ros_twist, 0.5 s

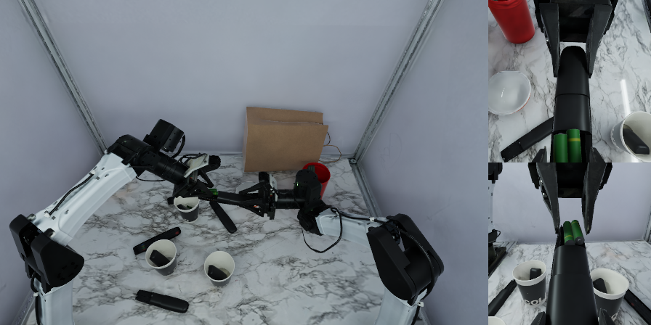R 342 -44 238, 1 100 -2, 100 -1 -1, 35. L 346 54 278, 0 -75 -67, -100 -3 4, 30. Camera -88 -29 853, 68 -2 -73, -1 -100 2

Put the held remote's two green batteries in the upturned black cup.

right_twist: {linear: {x: 0.000, y: 0.000, z: -0.001}, angular: {x: 0.00, y: 0.00, z: 0.00}}
right_gripper: {position: 0.000}
left_twist: {linear: {x: 0.000, y: 0.001, z: -0.001}, angular: {x: 0.00, y: 0.00, z: 0.00}}
left_gripper: {position: 0.012}
